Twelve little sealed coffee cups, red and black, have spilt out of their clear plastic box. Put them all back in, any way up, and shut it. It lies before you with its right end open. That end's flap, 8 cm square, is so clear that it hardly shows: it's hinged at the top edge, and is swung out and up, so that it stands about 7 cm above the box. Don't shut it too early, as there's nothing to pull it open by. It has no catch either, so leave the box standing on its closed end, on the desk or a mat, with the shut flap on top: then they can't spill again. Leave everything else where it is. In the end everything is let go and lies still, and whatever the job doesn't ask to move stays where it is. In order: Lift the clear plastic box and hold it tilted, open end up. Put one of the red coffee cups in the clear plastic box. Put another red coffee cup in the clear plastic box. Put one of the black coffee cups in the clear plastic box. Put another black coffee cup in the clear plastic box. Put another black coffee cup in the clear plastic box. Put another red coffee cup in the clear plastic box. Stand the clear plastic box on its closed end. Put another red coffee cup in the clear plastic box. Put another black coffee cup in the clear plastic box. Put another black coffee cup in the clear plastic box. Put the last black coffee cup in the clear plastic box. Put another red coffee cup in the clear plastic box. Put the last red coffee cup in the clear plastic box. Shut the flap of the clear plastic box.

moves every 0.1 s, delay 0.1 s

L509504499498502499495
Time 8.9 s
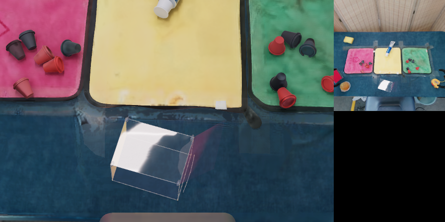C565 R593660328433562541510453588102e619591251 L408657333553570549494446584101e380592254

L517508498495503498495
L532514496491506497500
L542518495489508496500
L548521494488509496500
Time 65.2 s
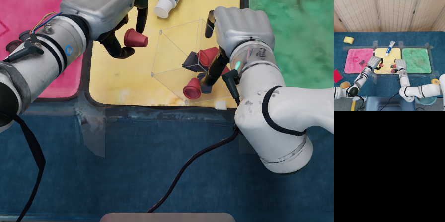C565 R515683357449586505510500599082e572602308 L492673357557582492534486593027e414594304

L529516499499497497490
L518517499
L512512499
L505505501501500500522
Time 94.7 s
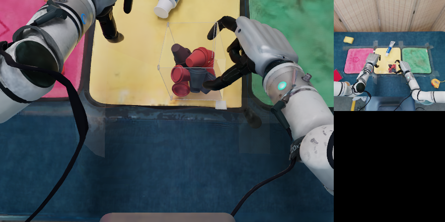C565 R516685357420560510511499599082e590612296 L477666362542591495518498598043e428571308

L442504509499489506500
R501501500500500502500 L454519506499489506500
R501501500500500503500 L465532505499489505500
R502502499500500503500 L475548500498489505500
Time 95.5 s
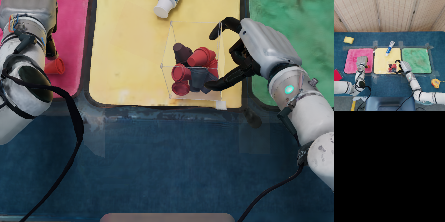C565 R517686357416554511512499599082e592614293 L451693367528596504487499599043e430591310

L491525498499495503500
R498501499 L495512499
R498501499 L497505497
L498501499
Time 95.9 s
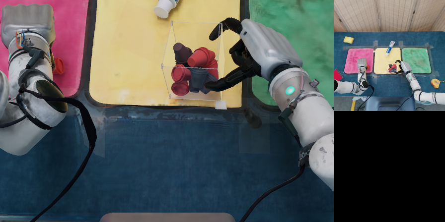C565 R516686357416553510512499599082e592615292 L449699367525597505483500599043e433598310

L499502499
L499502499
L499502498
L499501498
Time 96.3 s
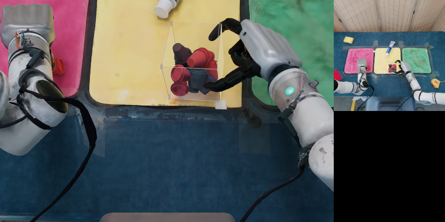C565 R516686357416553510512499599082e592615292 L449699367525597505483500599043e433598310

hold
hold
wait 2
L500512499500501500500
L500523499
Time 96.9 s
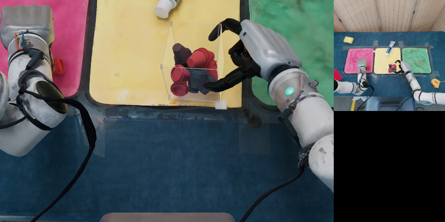C565 R516686357416553510512499599082e592615292 L448700366525597505483499599043e433600310

L501525498
L502520499
L501511500500501499460
L501504500500501499460
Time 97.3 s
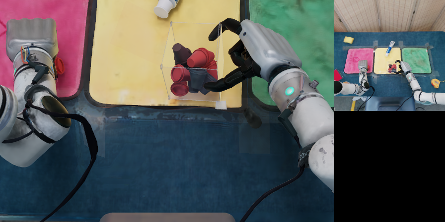C565 R516686357416553510512499599082e592615292 L449709365526597504484500599024e434606308

L500499502500500500482
L500499502500500500481
L500499501500500500481
hold
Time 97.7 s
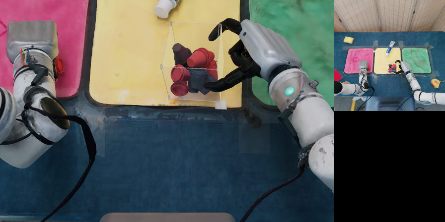C565 R516686357416553510512499599082e592615292 L448709366526597504484500599024e433604309

hold
L501487501
L501475501
L503455502501501500490
L506442500501502501490
L513435501501504501490
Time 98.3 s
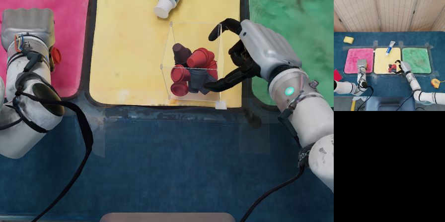C565 R516686357416553510512499599082e592615292 L450693365525597503486501599024e431592310

L518435500501505501490
L520437499501505501490
L520439498501505501490
L526455497501505501490
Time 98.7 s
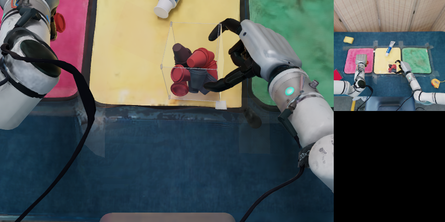C565 R516686357416553510512499599082e592615292 L457667364523597501494500600024e432573309

L532470495500505500490
L547490490500506500490
L558503490500506501490
L565511487499507502490
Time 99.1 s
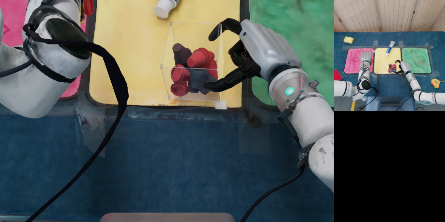C565 R516686357416553510512499599082e592615292 L475662362522598500502500600024e441568308

L565510488500506501490
L561512488500506501490
L557513488500506501490
L540521491500503501490
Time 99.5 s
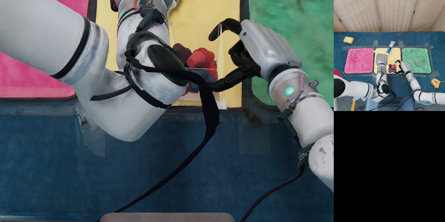C565 R516686357416553510512499599082e592615292 L499666358520598498510500599024e458576309

L526528494500502501490
L511525496
L505518498
L502509500500500500525
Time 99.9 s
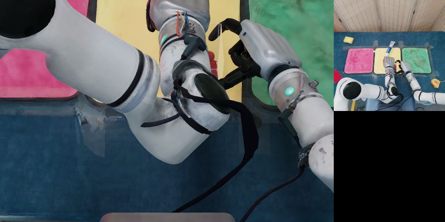C565 R516686357416553510512499599082e592615292 L506675356519598498512500599024e466583308

L500504500500500500525
L499501501500500500516
L499501500500499500506
hold
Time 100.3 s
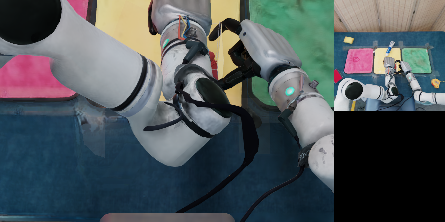C565 R516686357416553510512499599082e592615292 L507676356519598498512500599038e467585308

hold
hold
hold
L498489500
L496478501500500499500
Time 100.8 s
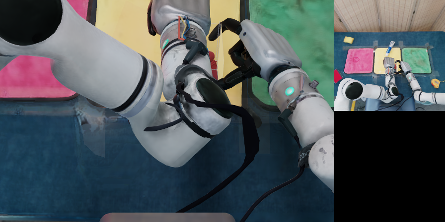C565 R516686357416553510512499599082e592615292 L506675356519598497511501599038e465583308

R502501503 L490476505500500493500
R503503505501500501490 L485482506499499488500
R505505509502500502490 L476493509498498483500
R507508510503499502490 L475499511498499477500
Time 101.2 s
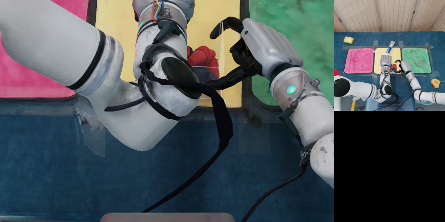C565 R517687359415551511512498599082e593616291 L502667358537593497510499599038e451579310

R507509510 L469504511498498477500
R507509509502500501490 L469504511498498477500
R503508506 L471505510498499476460
R503509504 L470506510498499476460
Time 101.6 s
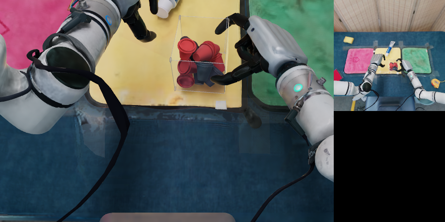C565 R520691362414549513512495599082e592619290 L491668363568573496507498600014e425585308

R500507502 L472510510498498477490
R501505500 L473513510498498477500
R500504499 L476517507498499477500
R500504500 L476519506498499478500
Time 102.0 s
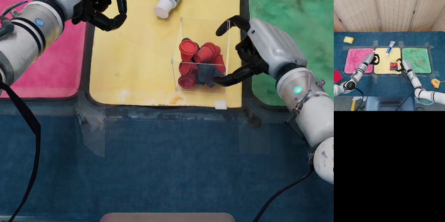C565 R520693363414549512512495599082e591620289 L482671368590543498503499600000e405601295

R500504500 L485520503498499483500
R500503500 L494522500499500488500
R500502500 L508517498500501493500
L512518496
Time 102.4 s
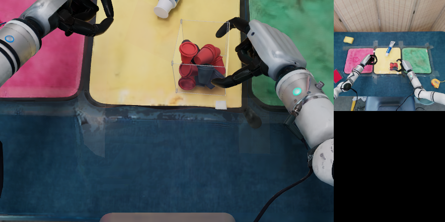C565 R520694363414549513512495599082e591621289 L479678369597524498502500600000e401620283

L511507498
L504502499
hold
hold
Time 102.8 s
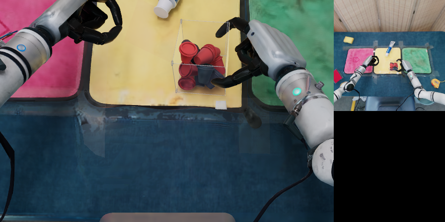C565 R520694363414549513512495599082e591621289 L482680368597524498502500600000e403623283

hold
L509495499500500502500
L518489498500500503500
L525478496498499505500
L524474495499499512500
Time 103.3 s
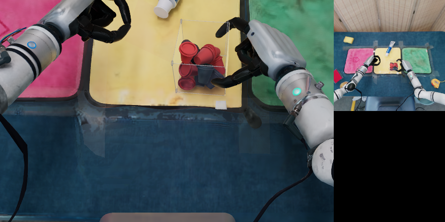C565 R520694363414549513512495599082e591621289 L488676367595531497503499600000e406616289

L528475495500499514500
L530482494500500515500
L532489493500500516500
L534493493500500516500
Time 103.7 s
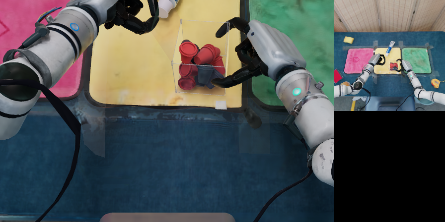C565 R520694363414549513512495599082e591621289 L500669365585552498502500600000e418600304

L534502492500500516500
L534508492500500517500
L529517494500500518500
L527521495501500517500
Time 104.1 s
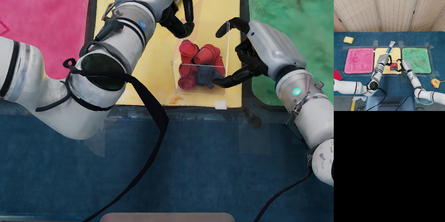C565 R520694363414549513512495599082e591621289 L512672363570572498502500600000e440595311

L519524495500500515500
L513523496500500513500
L506517499500499509500
L504511498500500505500
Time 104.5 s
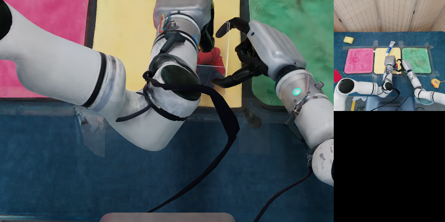C565 R520694363414549513512495599082e591621289 L518681362555584498502500600000e456597310

L502508500500500503500
L501508500500500503500
L501505499
L501502499
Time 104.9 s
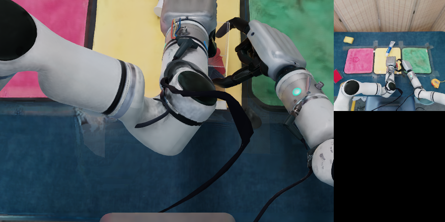C565 R520694363414549513512495599082e591621289 L518683362552586499502500600000e460599309

hold
hold
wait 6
R500500500501500500524
R500500500501500500524
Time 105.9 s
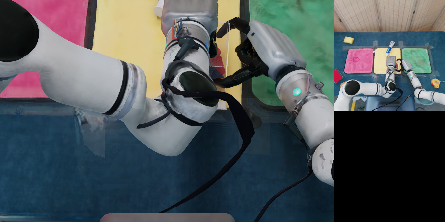C565 R520694363414549513512495599085e591621289 L518683362552586499502500600000e459599309

R500499500500500500513 L494491499
R502499501500500500505 L489482499
R510494500 L468476504
R518490498 L452476506
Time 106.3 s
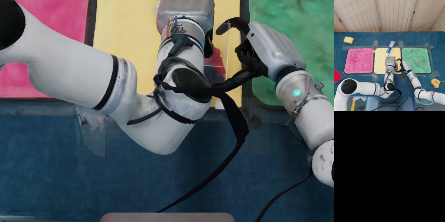C565 R521693362414549512511495599095e593619288 L514679360552586497504502600000e453595310

R534482496 L445482507502498501540
R543476494 L450485506502499500540
R545475497 L463489504501499500540
R540478496 L472492505501499500526
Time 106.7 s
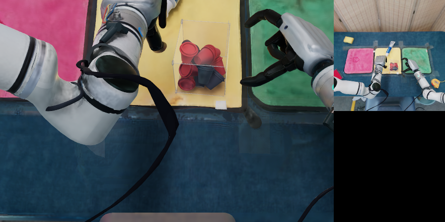C565 R536684361414549513511495599095e602611285 L494674361551586498502501600042e438589312

R529483497 L488494503501500499515
R522488499 L495496503501499500506
R509493499 L500497502
R503498500 L500497503
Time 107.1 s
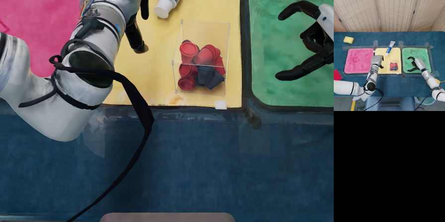C565 R545680360414549512511495599095e607603281 L491673361551586498502501600054e434587311

L500497503
L500497503
L500497502
L500497502
L500498501
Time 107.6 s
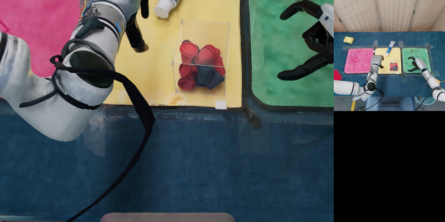C565 R545679360414549512511495599096e608603281 L491672362551586499502500600054e434587311

hold
hold
hold
hold
